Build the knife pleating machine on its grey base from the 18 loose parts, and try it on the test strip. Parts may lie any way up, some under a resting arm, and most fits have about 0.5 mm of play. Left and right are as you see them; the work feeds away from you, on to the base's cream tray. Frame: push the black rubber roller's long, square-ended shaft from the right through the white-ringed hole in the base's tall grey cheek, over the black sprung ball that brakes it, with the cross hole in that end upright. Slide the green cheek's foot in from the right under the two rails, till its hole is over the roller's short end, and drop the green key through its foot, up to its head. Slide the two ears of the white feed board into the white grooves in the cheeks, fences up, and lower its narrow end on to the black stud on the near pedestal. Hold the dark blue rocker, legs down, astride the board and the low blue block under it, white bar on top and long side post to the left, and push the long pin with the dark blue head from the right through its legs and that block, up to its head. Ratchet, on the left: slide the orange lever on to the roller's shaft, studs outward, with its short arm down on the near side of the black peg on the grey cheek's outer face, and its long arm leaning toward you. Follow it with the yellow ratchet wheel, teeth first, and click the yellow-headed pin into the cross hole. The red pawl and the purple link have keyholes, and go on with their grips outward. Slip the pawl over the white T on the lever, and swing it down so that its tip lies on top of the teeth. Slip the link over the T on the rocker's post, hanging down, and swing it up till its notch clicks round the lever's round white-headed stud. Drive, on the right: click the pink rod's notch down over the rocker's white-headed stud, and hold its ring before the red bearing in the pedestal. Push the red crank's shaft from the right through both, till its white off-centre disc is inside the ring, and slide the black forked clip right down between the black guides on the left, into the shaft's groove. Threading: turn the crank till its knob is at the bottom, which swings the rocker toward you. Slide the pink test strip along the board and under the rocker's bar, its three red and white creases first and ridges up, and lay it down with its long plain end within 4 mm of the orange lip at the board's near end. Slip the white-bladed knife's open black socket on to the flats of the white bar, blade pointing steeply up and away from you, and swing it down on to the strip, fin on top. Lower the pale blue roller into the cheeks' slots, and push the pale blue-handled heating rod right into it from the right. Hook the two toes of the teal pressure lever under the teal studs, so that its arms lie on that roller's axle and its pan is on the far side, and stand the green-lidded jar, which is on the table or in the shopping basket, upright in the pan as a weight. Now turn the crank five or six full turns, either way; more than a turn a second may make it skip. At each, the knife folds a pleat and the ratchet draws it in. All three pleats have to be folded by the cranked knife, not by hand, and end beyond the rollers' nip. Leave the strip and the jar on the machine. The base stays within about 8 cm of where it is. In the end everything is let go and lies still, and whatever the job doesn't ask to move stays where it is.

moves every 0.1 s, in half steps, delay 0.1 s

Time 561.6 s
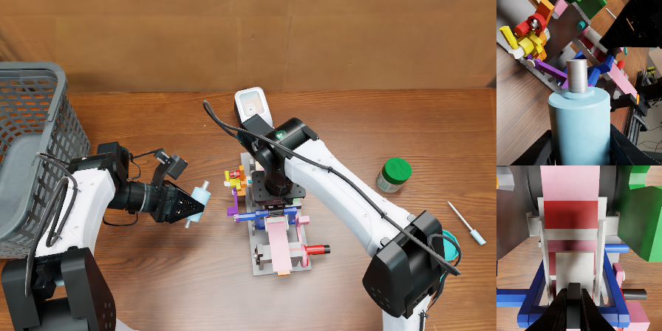C560 R510680331501600501600499508010 L468672327583555508548435441038

R495498510494498502491
R495498510
R496498508
R496498508
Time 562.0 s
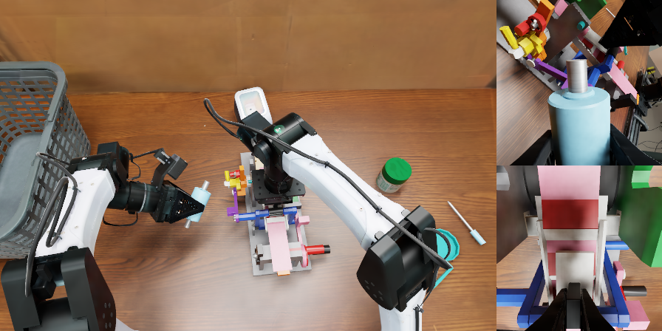C560 R510681331501600498600499508010 L468672327583555508548435441038

R496498508
R496498508
R498498506
R498498506
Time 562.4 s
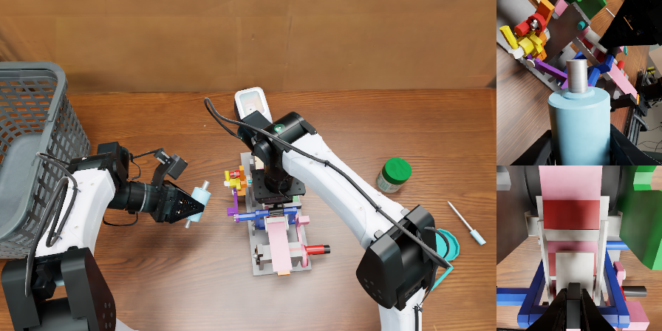C560 R510681332501600497600500509010 L468672327583555508548435441038

R498498504
R498498504
R498498504
R498498504
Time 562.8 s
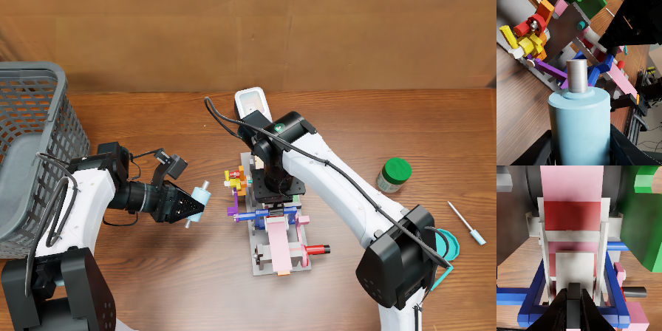C560 R510681332500600497600500509010 L468672327583555508548435441038

hold
hold
hold
R500498502500500500516
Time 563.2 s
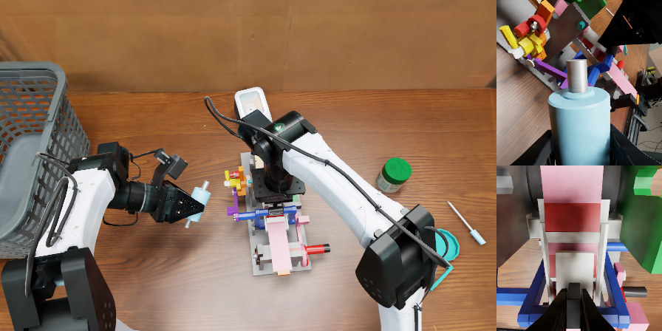C560 R510681332500600497600500509010 L468672327583555508548435441038

R498498500500500500516
R500498500500500500513
R500492500
R500492498
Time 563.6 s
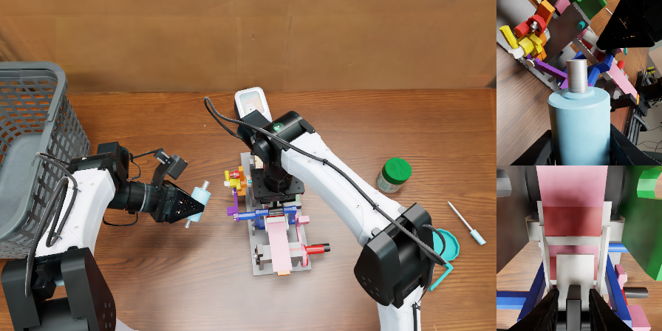C560 R510681332501600497600500509025 L468672327583555508548435441038

R500492500
R500494498
R500494498
R500494498
R500494498
R500494498
R500494500
R500494500
R500494500
R500496500
R500496500
R500496498
R500496500
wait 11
R500480500500500500513
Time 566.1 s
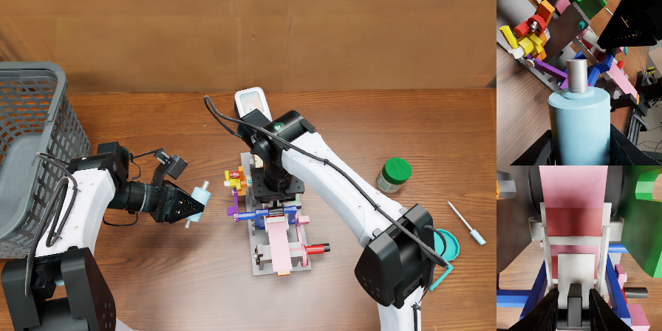C560 R510681333500600497600500509025 L468672327583555508548435441038

R502460500502500500513
R498456504510500507507
R498464506517500513500
R500462502513500509500
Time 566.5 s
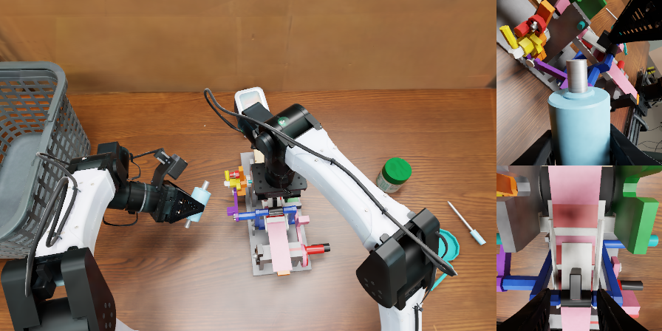C560 R509672333496600503599504510037 L468672327583555508548435441038

R508464494
R536494492500498498500
R558516497506496500500
R566530492504496498500
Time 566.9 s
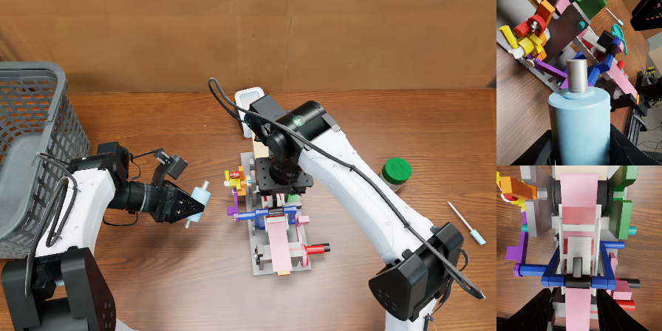C560 R513667333492599509599507510037 L468672327583555508548435441038

R575534486504494496500
R577540486506490496500
R587546483506490494500
R589544481506488494500
